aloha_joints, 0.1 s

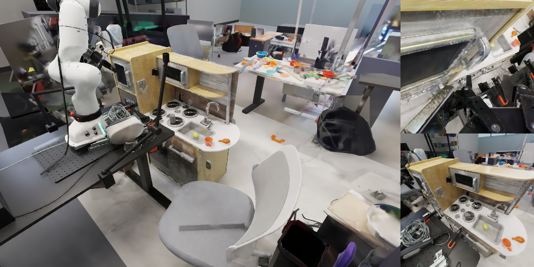R joints 24 23 43 -119 -57 94 -67, 362 347 370, 49 -61 -62, -42 -79 44, 50. Camera -317 -1081 903, 60 54 -60, 67 -74 1
[0.422, 0.399, 0.748, -2.081, -0.988, 1.641, -1.169, 0.57]

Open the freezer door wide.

[0.328, 0.328, 0.755, -2.210, -1.072, 1.776, -1.320, 0.57]
